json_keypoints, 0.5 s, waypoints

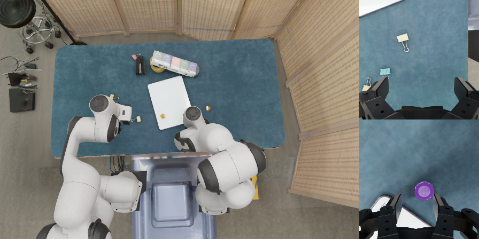R 338 -107 38, 0 0 -100, -84 55 0, 42. L 323 249 239, 0 0 -100, -100 3 0, 85. Camera 101 -50 1427, 19 0 -98, 3 -100 0
{"right": {"points": [338.1, -106.4, 157.7, 363.5, -123.6, 37.7, 311.9, -89.8, 37.8]}, "left": {"points": [322.7, 249.3, 359.3, 270.4, 250.8, 239.3, 375.0, 248.0, 239.3]}}

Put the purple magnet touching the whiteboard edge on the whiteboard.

{"right": {"points": [327.6, -108.3, 153.2, 352.3, -126.5, 33.2, 302.3, -90.5, 33.2]}, "left": {"points": [322.8, 249.3, 359.3, 270.3, 250.8, 239.4, 375.1, 248.0, 239.3]}}
